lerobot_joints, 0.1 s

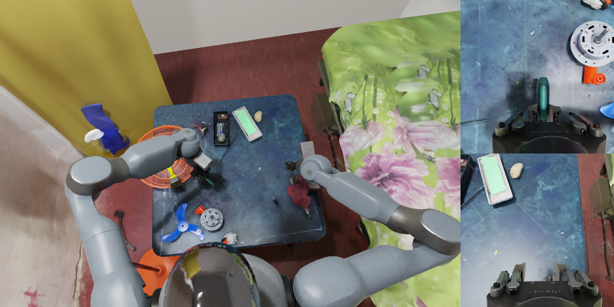R joints 4 15 -57 113 115 -33 44, 469 -325 165, 43 1 -90, 4 -100 0, 45. L joints -31 -68 92 -77 -21 1 58, 464 49 99, -14 -13 -98, -68 73 0, 20. Camera 55 -35 1287, 40 -3 -92, -11 -99 -2
{"right_j1.pos": 4.0, "right_j2.pos": 15.3, "right_j3.pos": -56.6, "right_j4.pos": 112.5, "right_j5.pos": 114.5, "right_j6.pos": -33.3, "right_j7.pos": 43.9, "right_grip.pos": 44, "left_j1.pos": -31.0, "left_j2.pos": -67.9, "left_j3.pos": 92.2, "left_j4.pos": -77.5, "left_j5.pos": -20.6, "left_j6.pos": 0.7, "left_j7.pos": 58.2, "left_grip.pos": 19}

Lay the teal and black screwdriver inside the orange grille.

{"right_j1.pos": 4.0, "right_j2.pos": 15.3, "right_j3.pos": -56.6, "right_j4.pos": 112.5, "right_j5.pos": 114.5, "right_j6.pos": -33.3, "right_j7.pos": 43.9, "right_grip.pos": 44, "left_j1.pos": -29.1, "left_j2.pos": -68.0, "left_j3.pos": 90.9, "left_j4.pos": -64.8, "left_j5.pos": -18.7, "left_j6.pos": -9.4, "left_j7.pos": 61.7, "left_grip.pos": 0}
